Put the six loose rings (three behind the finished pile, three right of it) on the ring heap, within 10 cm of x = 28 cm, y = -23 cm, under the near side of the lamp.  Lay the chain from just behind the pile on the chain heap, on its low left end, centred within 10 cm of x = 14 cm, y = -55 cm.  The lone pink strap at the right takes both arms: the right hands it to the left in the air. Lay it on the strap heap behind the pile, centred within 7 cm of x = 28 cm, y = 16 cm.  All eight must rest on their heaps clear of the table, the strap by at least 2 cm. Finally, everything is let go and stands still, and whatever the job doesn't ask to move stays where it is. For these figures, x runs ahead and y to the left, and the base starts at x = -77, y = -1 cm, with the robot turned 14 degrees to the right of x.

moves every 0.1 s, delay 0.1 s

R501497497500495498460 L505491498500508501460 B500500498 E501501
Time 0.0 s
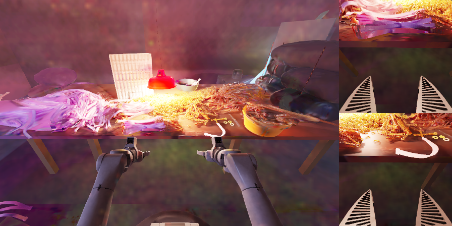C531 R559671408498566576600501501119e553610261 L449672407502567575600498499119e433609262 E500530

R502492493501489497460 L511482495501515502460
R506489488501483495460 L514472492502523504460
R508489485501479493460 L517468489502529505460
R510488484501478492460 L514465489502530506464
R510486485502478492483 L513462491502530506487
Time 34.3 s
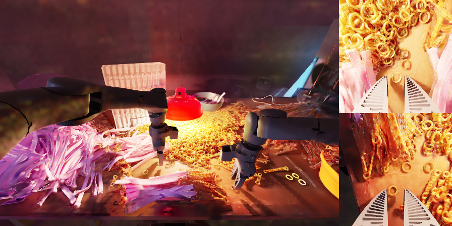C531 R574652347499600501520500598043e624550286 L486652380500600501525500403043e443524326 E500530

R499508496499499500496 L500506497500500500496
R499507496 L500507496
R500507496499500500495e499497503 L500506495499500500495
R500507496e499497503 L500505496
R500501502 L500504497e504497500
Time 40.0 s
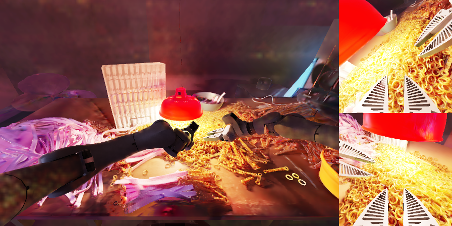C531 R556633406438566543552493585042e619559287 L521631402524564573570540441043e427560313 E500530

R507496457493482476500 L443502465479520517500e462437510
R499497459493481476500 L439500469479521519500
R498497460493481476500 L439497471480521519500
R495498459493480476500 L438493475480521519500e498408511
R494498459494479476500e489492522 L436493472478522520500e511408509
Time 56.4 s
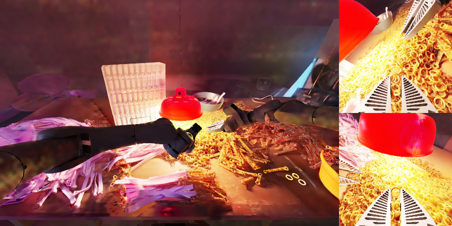C531 R556627419437562547556493583025e617551296 L528632400522562575572542444025e431553318 E500530

R475519520500502505490 L525511519502498497490
R484510511 L515511507
R492504505500500501514 L506506504500500500514e507510496
R494500503501500500514 L503504502500500500514e503511495
R497497503501500500513 L501506497499500500513
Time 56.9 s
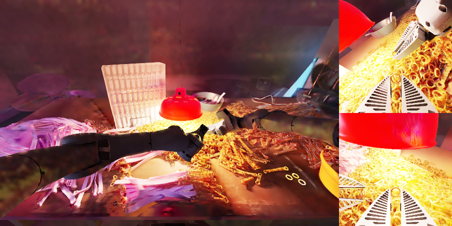C531 R549634426436558550560497580030e609559301 L537635408522558579576541449030e442558318 E500530

R498497501 L499504498
R499498501
R500498501
R500498502
R500498501
hold
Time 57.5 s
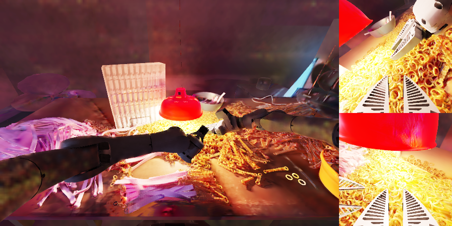C531 R548634426436558550560496580037e610558300 L537637407522558578576540449037e441559318 E500530

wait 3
R515488488 L492493492
R529476476 L484486484
R540466469500501500507 L477477472496505492507
R541462466500501500507 L473471464492509485507e420495475
R527475479 L473475472491509483500e424492470
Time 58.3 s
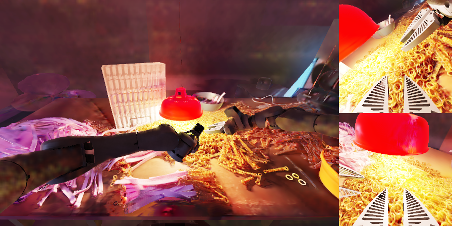C531 R558624416435558550559496581041e619553292 L532628400530558575576533444041e429558315 E500530

R513490494 L480489475491509485500
R501498499 L489496487495505491500
L494499497498501497500
hold
L502499498
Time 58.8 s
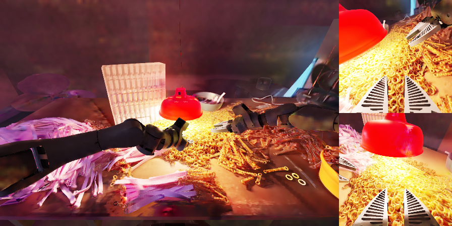C531 R563620413436558551559496580043e624549286 L525623393547558566574516434043e408555306 E500530

L502499498
L502499499
L502499499
L502499499
hold
hold
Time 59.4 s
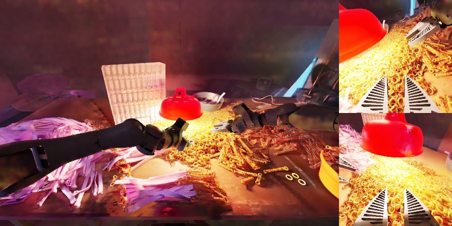C531 R563620413436558551560496580043e624549286 L525623392547558566574515434043e408555306 E500530

hold
hold
hold
hold
hold
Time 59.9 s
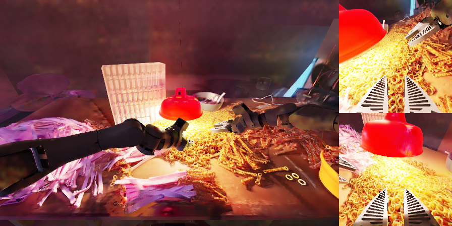C531 R563620413436558551560496580043e624549286 L525623392547558566574515434043e408555306 E500530

hold
hold
hold
hold
hold
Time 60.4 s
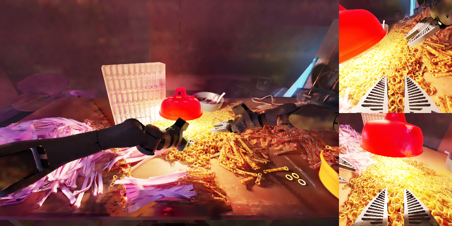C531 R563620413436558551560496580043e624549286 L525623392547558566574515434043e408555306 E500530

done
